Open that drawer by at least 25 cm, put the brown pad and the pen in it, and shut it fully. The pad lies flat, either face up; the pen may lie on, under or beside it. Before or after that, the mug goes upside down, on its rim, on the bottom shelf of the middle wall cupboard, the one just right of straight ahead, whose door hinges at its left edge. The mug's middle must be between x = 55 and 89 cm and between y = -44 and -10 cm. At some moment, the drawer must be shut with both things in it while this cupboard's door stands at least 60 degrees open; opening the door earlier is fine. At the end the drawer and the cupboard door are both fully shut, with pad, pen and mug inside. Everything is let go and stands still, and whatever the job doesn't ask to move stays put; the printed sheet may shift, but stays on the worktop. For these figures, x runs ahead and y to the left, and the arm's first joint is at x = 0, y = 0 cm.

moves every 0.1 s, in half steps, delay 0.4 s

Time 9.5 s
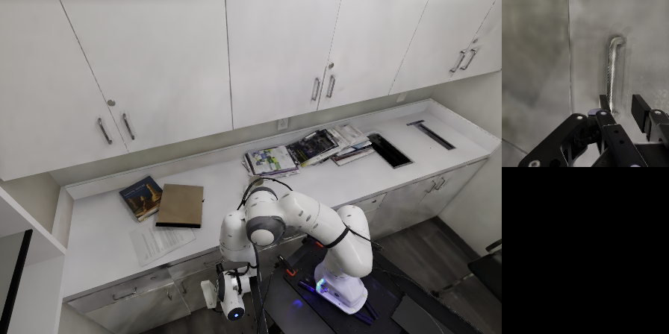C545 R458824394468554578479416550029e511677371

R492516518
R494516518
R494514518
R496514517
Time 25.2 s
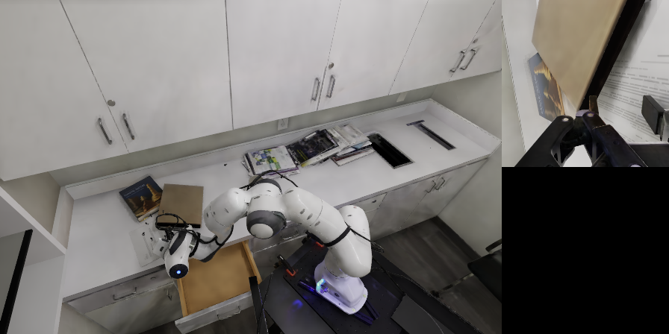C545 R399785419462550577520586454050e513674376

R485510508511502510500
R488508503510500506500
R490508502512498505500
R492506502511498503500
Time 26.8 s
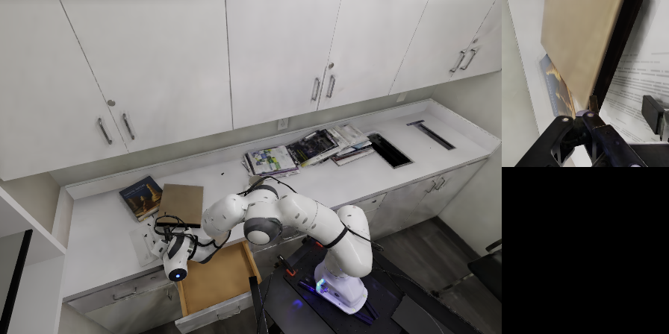C545 R395786422460543581510590457050e511680375

hold
R500502506
R497502513
R488504528500498500500
R478506543
R469508549
R467512548498494499500
R467514541499494496500
R474512527499494496500
R474510521
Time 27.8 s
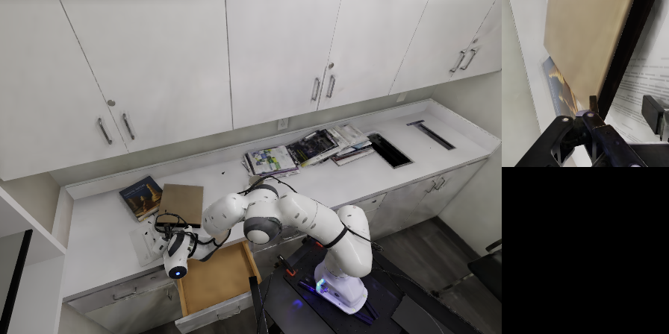C545 R395786426460542581509590458050e511681376

R475510515
R475508515
R478508518
R481508515
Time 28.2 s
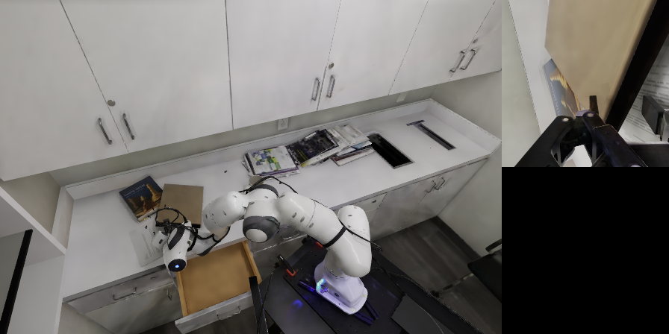C545 R393786432460542581509590457050e510684379

R482508517
R481508515
R484508510
R485508508
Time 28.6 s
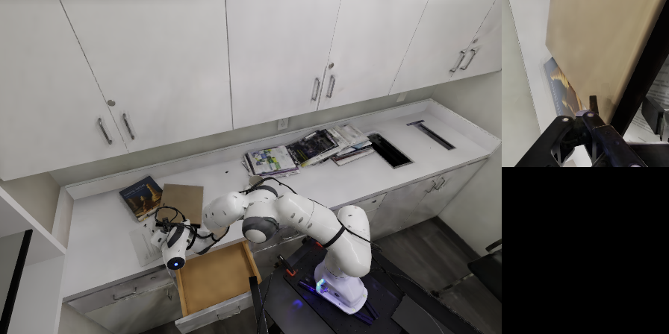C545 R391786434459542581509590458050e510686380

R488508503
R490508501
R490508501
R492508500
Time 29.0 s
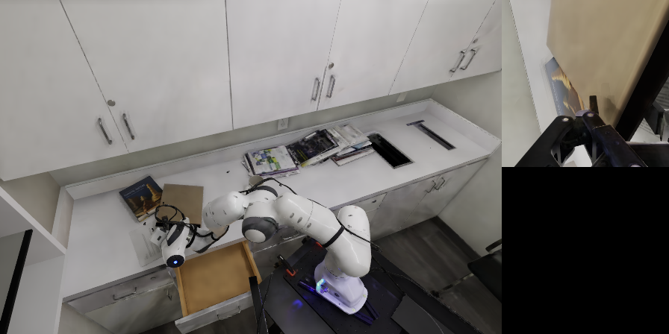C545 R390786436459542581509590458050e510688381

R492506502
R497506503
R499504502
hold
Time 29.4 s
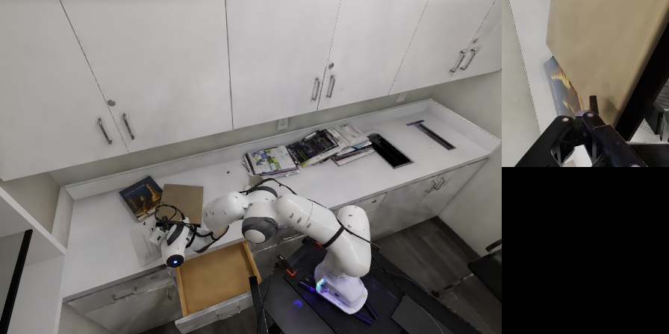C545 R389787436459542581510590458050e510689381

hold
hold
hold
hold
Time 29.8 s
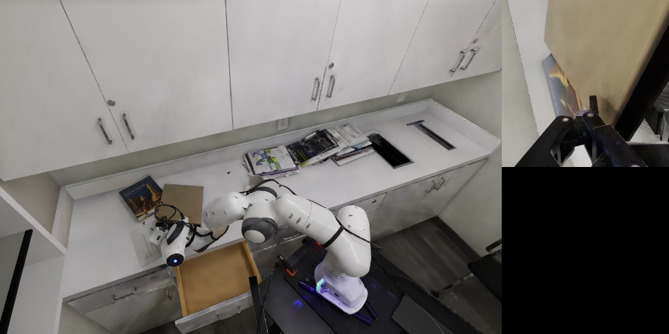C545 R388788437458543580511590458050e510690381

hold
hold
hold
hold
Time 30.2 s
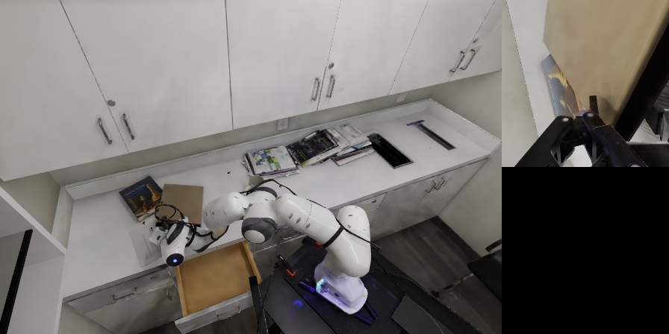C545 R388788437458543580511590457050e510690381

R500492498501500504494
R500488500503500505494
R500476500505502513487
R499464502509504518493
R499454502512504522486
R499446502515504525492
R501440504515504525485
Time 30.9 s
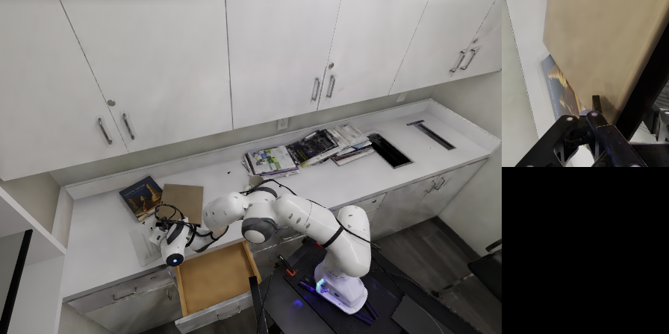C545 R388788437458543580511590457043e510690381

R503440505515502525492
R507438504515502525486
R510438506515502525492
R511438503515504525486
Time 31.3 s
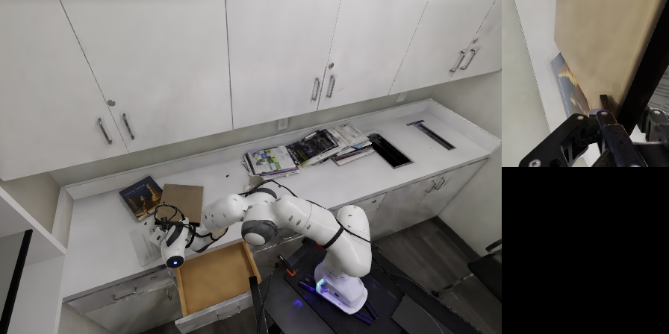C545 R387785437457539582504591459028e510690380

R511440501515504525492
R510446499512502524490
R509462496507500521493
R511476493504498516494
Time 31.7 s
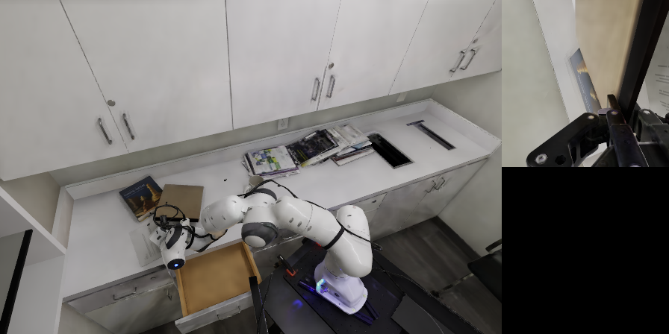C545 R386779438455528585493593465012e509688377

R509480496503498512494
R509482496502498510494
R509482496502498508494
R509482496502498508494
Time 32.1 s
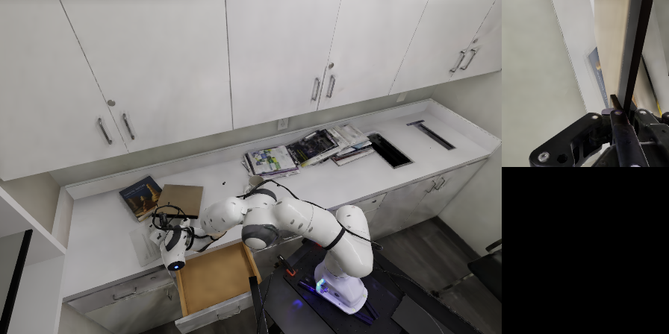C545 R386773439455521587485594470007e509687375

R509482496502498508494
R509484496501498506494
R507488496
R505492497
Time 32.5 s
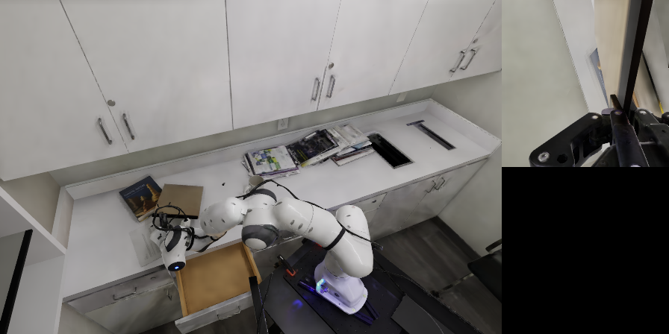C545 R386773439455519587483594470007e509687375

R502496500
hold
hold
hold
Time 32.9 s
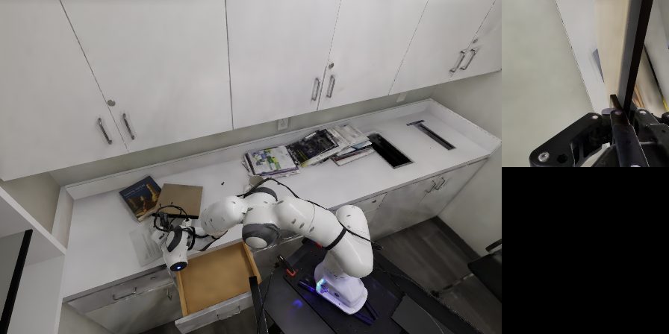C545 R387771438453518587480593470007e510684375

hold
hold
R498494499
R497488497500500498494
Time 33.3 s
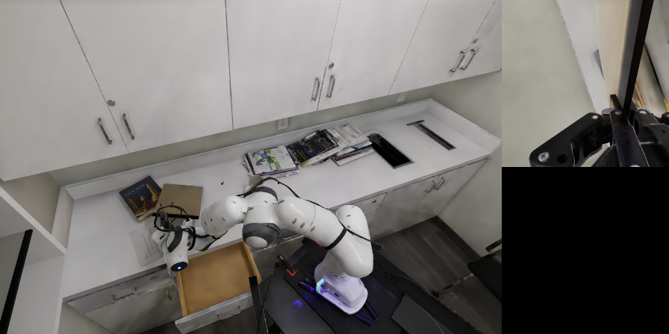C545 R388770438453518587480594471007e510683375

R496470493495498495494
R495454489490498494494
R498438482485498489494
R501430479480498486494
R514430472477496483494
R526432463477494481494
R545446449479492481494
R560456437479490483494
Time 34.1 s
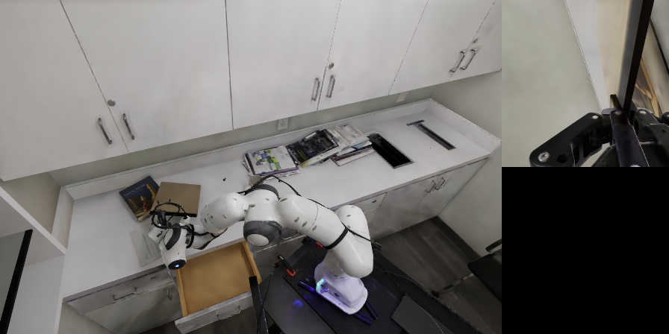C545 R386763437452519586481593469007e511679375

R561472441482490484494
R569478437483488484494
R575480436485488483494
R578480433486488485494
